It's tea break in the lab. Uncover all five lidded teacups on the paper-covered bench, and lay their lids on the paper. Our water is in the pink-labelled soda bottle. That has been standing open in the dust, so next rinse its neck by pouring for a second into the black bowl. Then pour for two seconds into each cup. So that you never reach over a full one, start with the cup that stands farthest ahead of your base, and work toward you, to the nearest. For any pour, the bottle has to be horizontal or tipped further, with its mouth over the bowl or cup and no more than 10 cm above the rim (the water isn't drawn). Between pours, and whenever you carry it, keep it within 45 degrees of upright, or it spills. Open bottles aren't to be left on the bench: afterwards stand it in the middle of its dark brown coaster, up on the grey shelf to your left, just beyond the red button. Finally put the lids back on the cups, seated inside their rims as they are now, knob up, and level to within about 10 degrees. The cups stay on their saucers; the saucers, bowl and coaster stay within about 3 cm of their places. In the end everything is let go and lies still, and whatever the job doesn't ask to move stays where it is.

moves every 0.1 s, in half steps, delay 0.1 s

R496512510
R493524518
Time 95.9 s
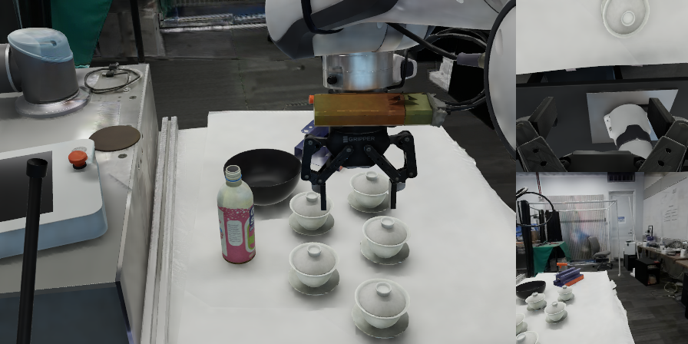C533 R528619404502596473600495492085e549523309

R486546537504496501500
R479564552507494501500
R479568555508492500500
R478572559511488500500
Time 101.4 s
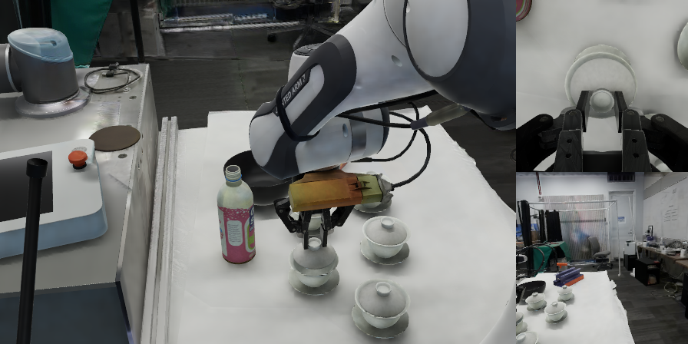C533 R517658436501600501599499514025e547528340

R469468432497508503490
R466482415496510501490
R464490405496514501490
R470494417497512503490
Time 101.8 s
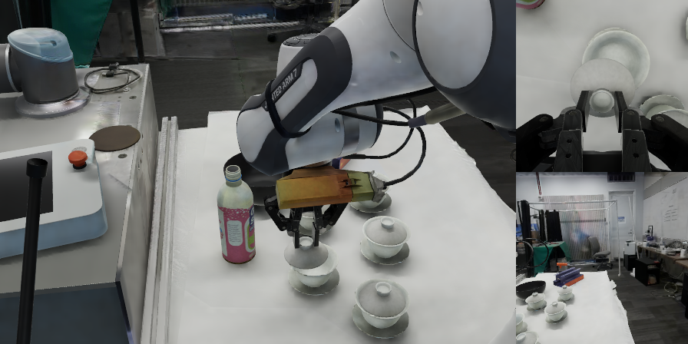C533 R512653429501600501599499510025e546526333

R471508418499512501490
R473520422499514501490
R476546431500516503490
R477564441501516504490
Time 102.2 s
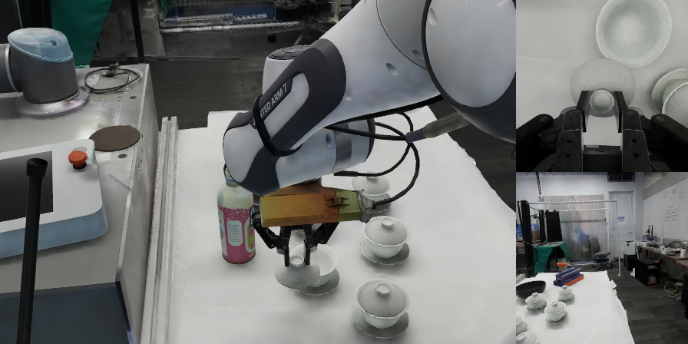C533 R508655419502600499600498505025e546525328

R484554456501512504490
R489558472500508503490
R490558484500506503490
R491560492
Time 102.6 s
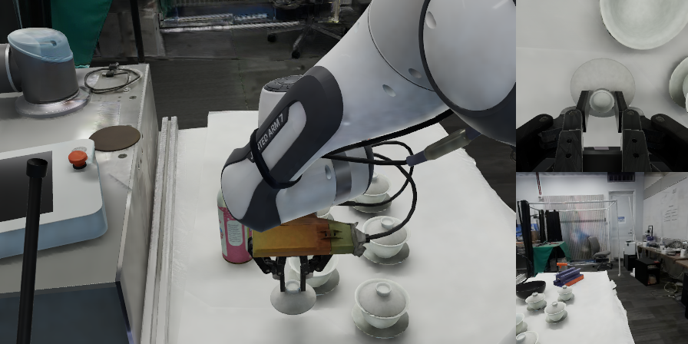C533 R506662413501600500600499500025e545525328

R493558493
R494550494
R496540496
R497534497
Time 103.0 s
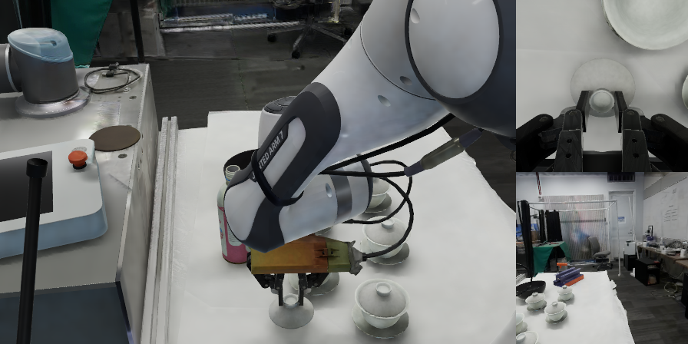C533 R506669412500600500600500499025e544526333

R499530499
R500530500
R501530499
R501530499
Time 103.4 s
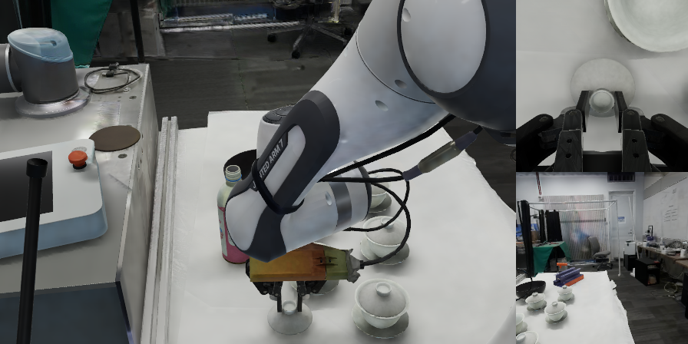C533 R505672412500600500600500499025e544527336

R501524499
R503518500
R503512500
R503510500
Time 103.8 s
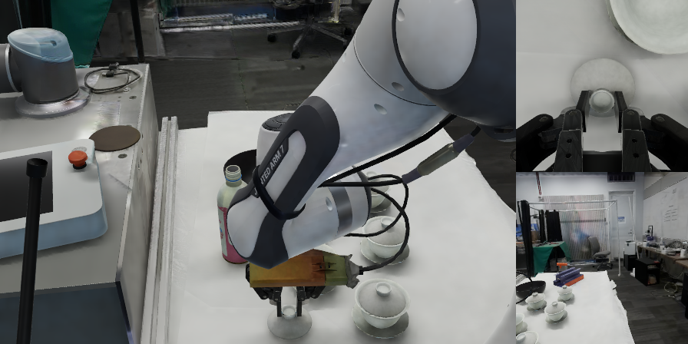C533 R505674412500600499600500499025e544528338

R503508500
R503508500
R503508500
R504506499
R501504499
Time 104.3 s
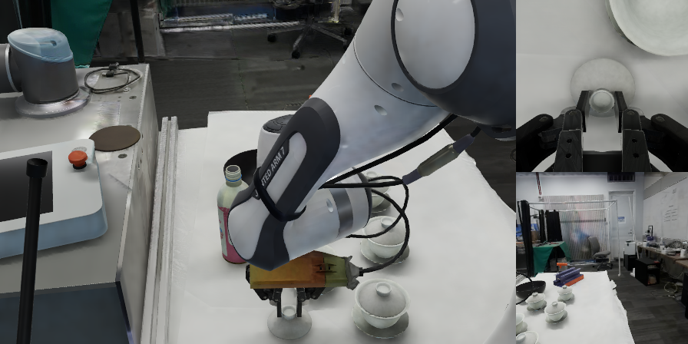C533 R505675412500600500600500498025e544528339

hold
hold
hold
hold
R499498499500502500540
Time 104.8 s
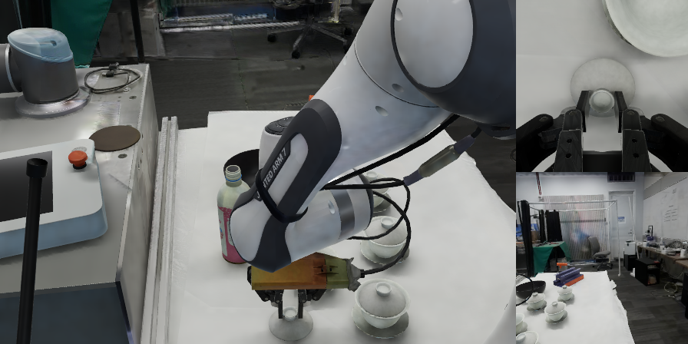C533 R505675412500600500600500498025e544528339

R499496499500502500540
R501484499500502500540
R501470499500500500540
R511442500500500500540
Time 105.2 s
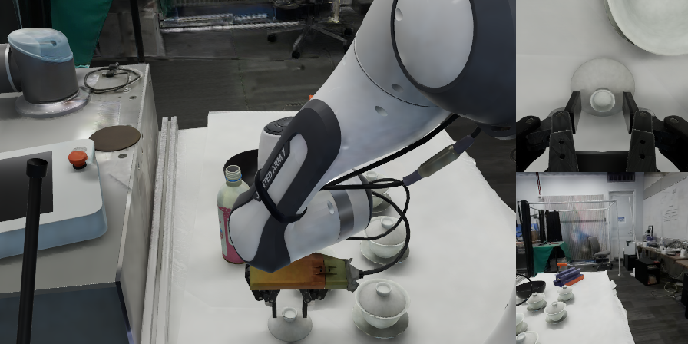C533 R505675412500600500600500498046e544528338

R520416497500498500535
R544406493497496500527
R562404488497494500519
R582424486497494500510
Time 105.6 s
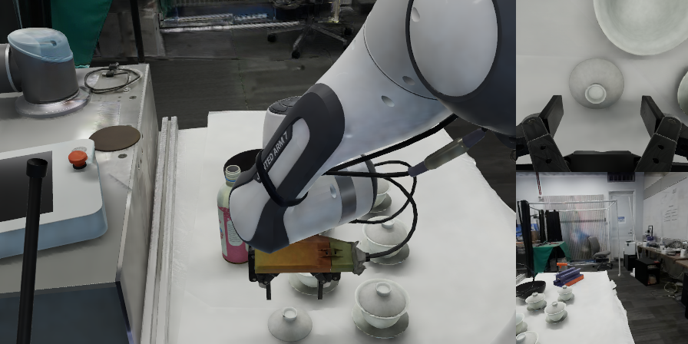C533 R508667414501600501600499498078e545526332

R593444483496494501500
R579464480497494503500
R579478477496494504500
R579484477496492504500
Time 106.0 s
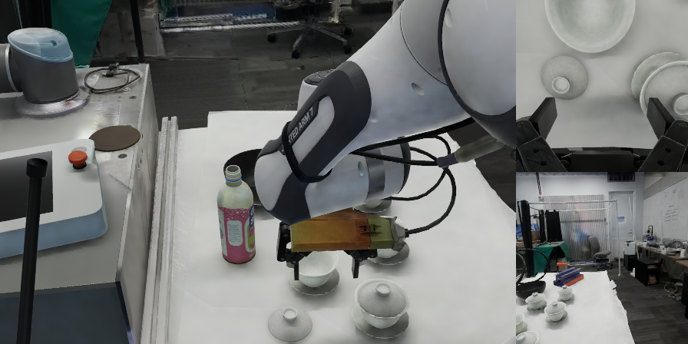C533 R521659414502600502600498499085e547524322

R581488478496492504500
R561488481496494504500
R551490483496496504500
R542494483496496504500
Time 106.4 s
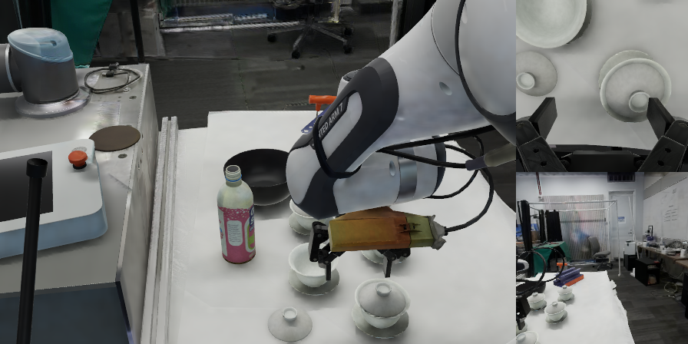C533 R533659413502600501600498501085e549523319

R540496486496496504500
R537496486496496504500
R532496487499496504500
R523494489
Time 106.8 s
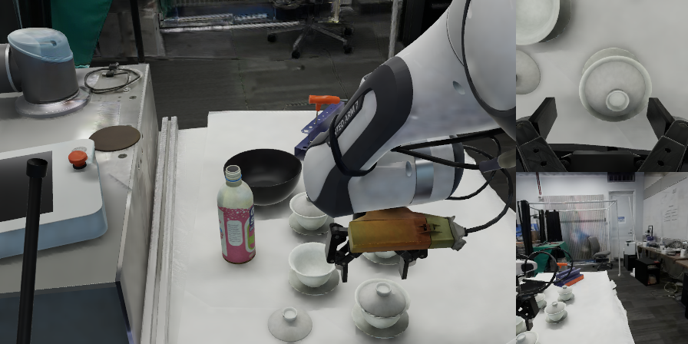C533 R539659413502600500600498502085e550523319

R514498489
R508502491
R507508493
R507512496
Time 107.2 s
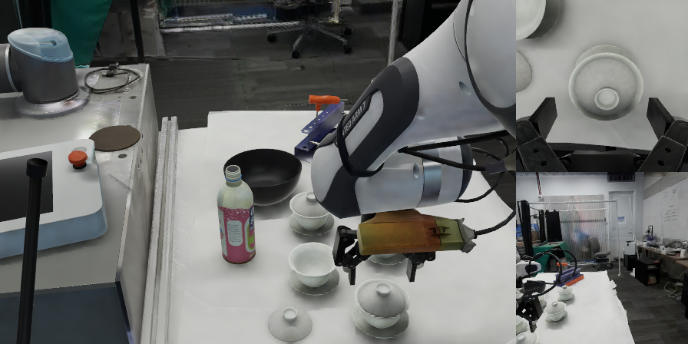C533 R541660412502600500600498502085e550523319

R507512496
R506508500
R504506501
R503504503
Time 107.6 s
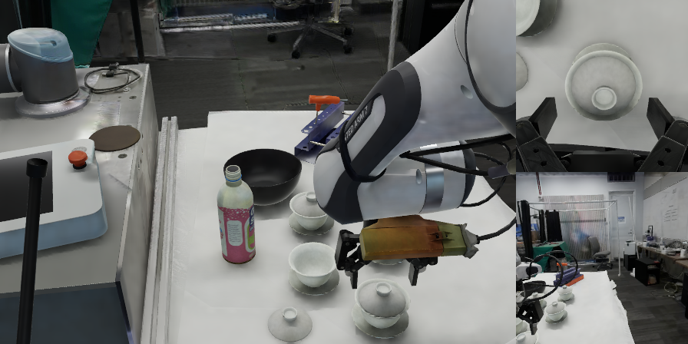C533 R542661411502600500600498502085e550523319

R501504501
R501504501
hold
hold
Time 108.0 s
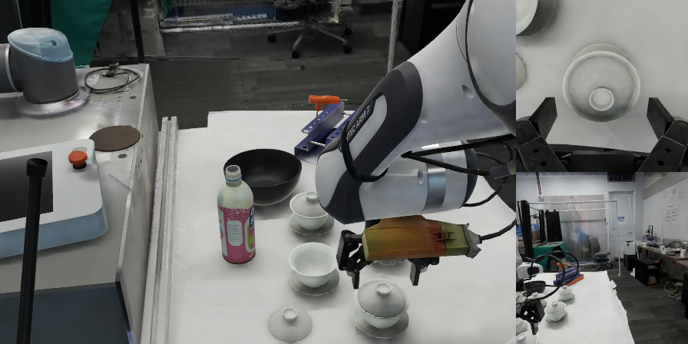C533 R543662411501600500600499503085e550523319

R494500500
R492500500
R493498501
R494498500
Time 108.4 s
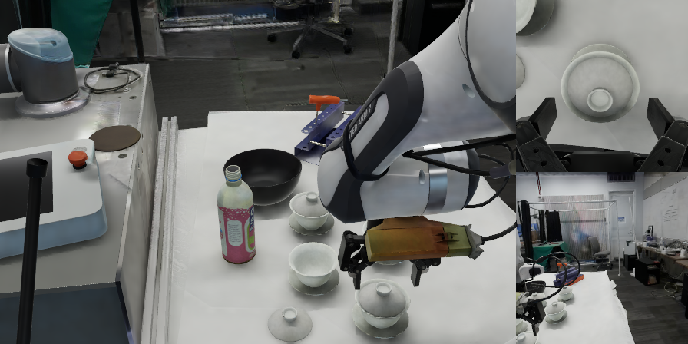C533 R543662411500600500600500504085e551523319

R496498501
hold
hold
hold
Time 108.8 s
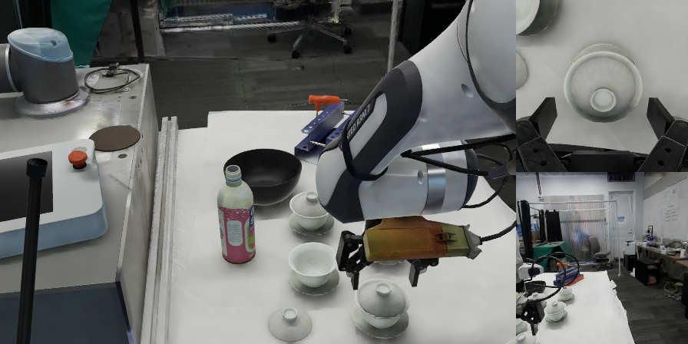C533 R542662411500600500600500504085e551523319

hold
R501498501500500500460
R501500501500500500460
R501500501500500500460
R500500503500500500460
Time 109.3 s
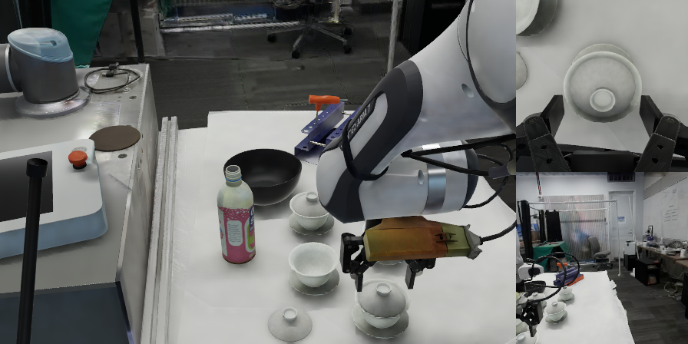C533 R542662411500600500600500504069e551523319

R500500503500500500460
R499500501500500500460
R500500500499500499460
R500500500499500499462
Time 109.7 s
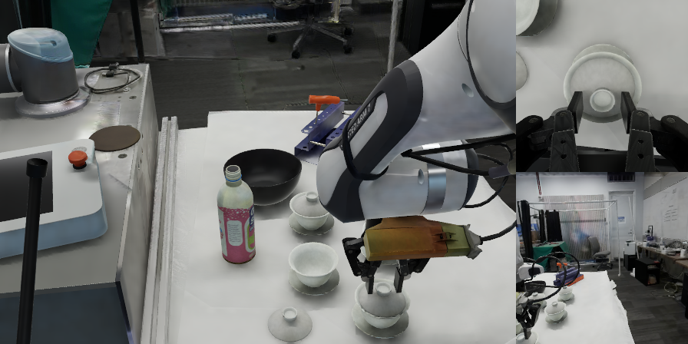C533 R542662411500600500600500503034e551523319

R500500500499500499471
R500500500499500499475
R500500500499500499475
R500486500499500499475
R500472500
R508458503
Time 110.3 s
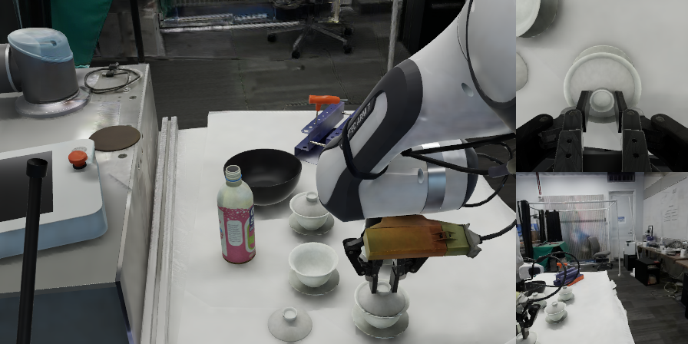C533 R542662412500600500600500504025e551523319

R518448507500502500490
R542448520500504500490
R565452528500508500490
R567464527499506499490
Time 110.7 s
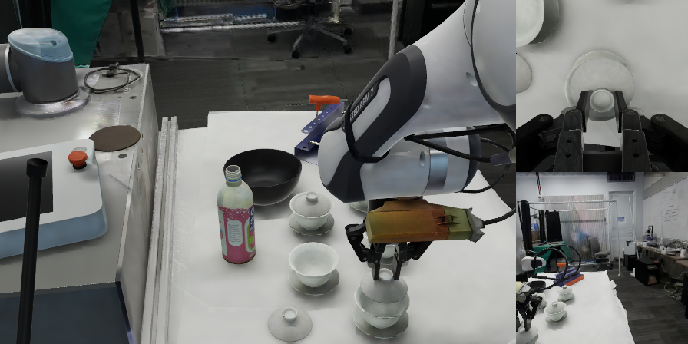C533 R544656415500600500600500502025e551523318

R576476531499506499490
R581484538499508499490
R574492534497506497490
R578508538497506497490
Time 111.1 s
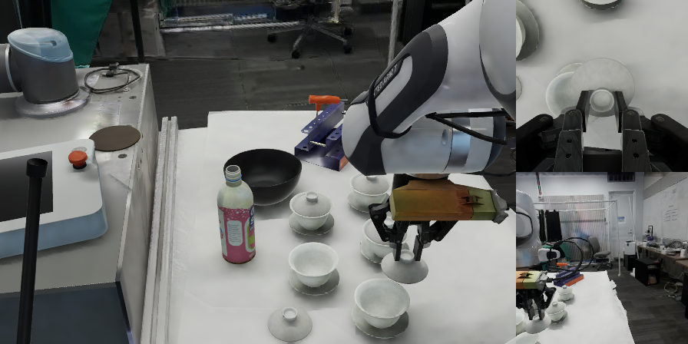C533 R553652420499600502600501497025e552523319

R581522544496508496490
R564522532494504497490
R558542532497504497490
R552558530497504497490
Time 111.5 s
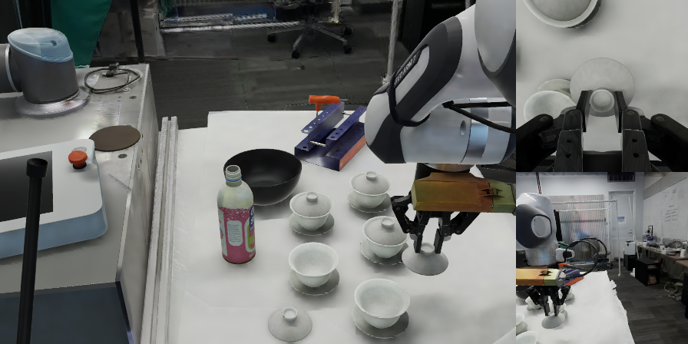C533 R562654425499600500600501492025e554524326

R541552524
R533558518500502497490
R526556514
R523554511
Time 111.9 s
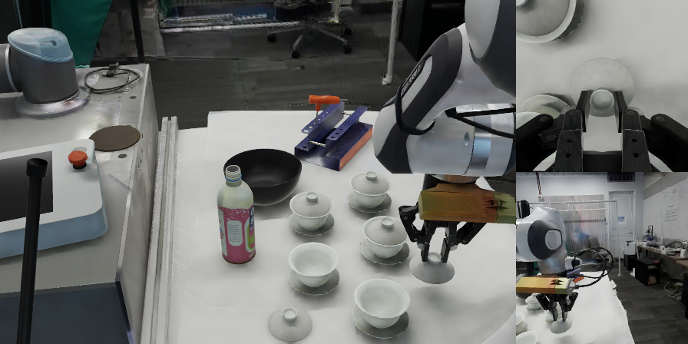C533 R567662428499600499599501490025e556526334

R520548508501500496490
R518536507
R518528507
R516520507
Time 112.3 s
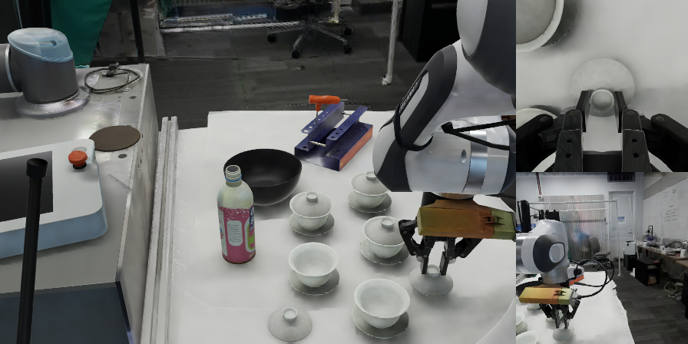C533 R567670428499600499599501489025e557528340

R514518506
R516518504
R516518504
R514518503
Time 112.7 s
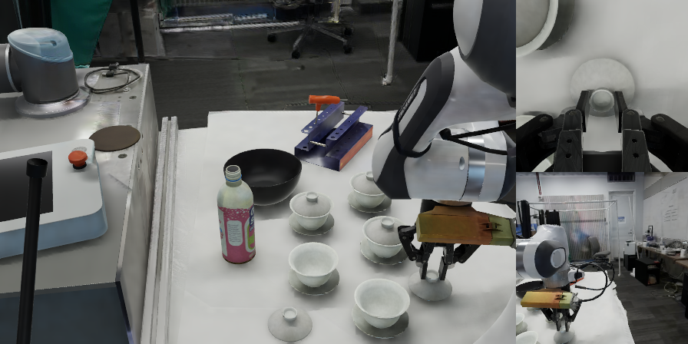C533 R567673429499600499599501490025e557529343

R514514503
R514508503
R514504503
R514500503
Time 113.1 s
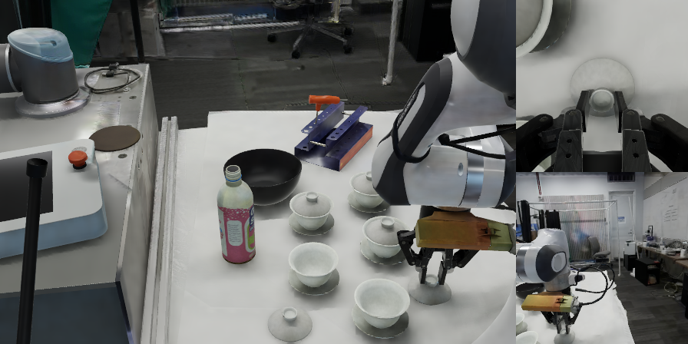C533 R567675429499600498599501490025e558530345

R514500503
R511500503
R507500501
hold
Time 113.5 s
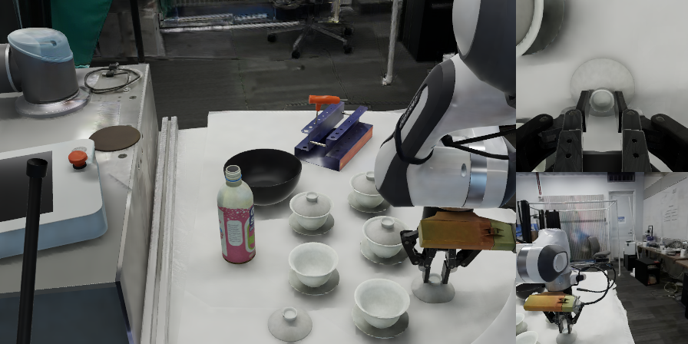C533 R569675429500600499599500490025e558530345

hold
hold
R496500499
R496500499
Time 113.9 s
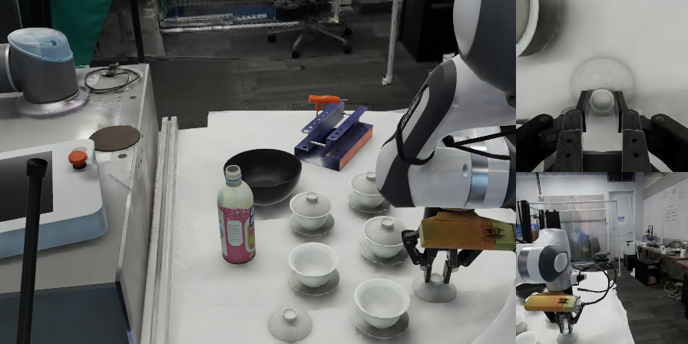C533 R570675429501600500599499489025e558530345

hold
hold
R500498497501500501540
R500498497500500500540
R500484497500500500540
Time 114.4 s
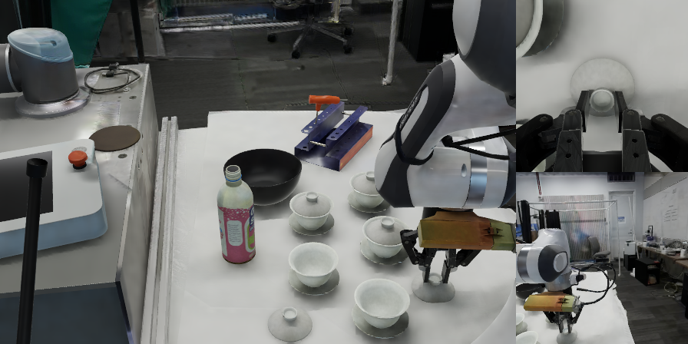C533 R569675429501600500599499489029e558530345

R499472499500500500540
R492444509500498500540
R485420516499498501535
R469410534499494501527
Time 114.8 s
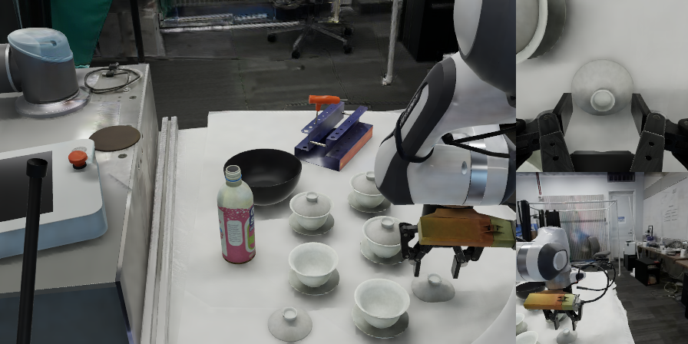C533 R569673431501600501599499490062e558530344

R456410550499492501519
R445432561497492503511
R439452567496492501500
R441470565494494503500
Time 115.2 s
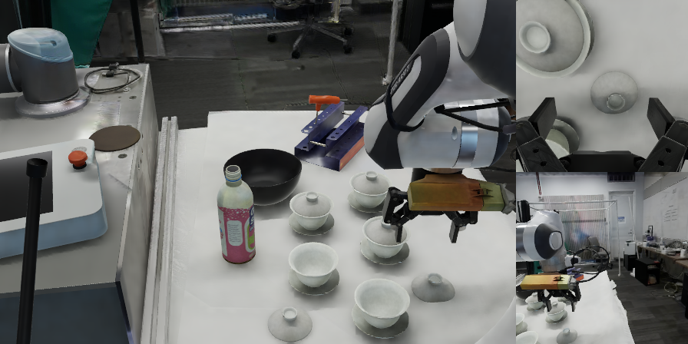C533 R564661439501600502600499494085e556528341

R455486548493496501500
R462500544493496501500
R468506541493496501500
R469508540494498500500
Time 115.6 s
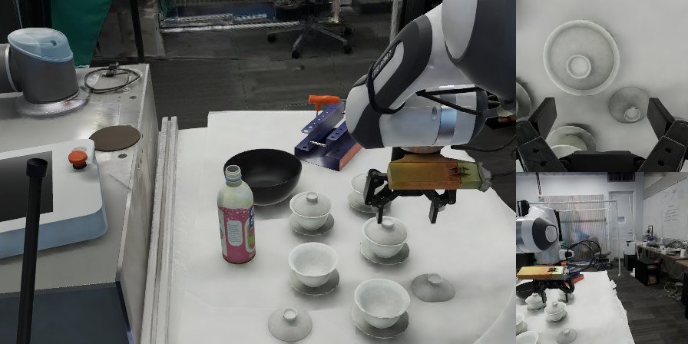C533 R557658446500600502600500496085e555530344

R470506535494498500500
R475504531494498500500
R480502523494498500500
R487504516
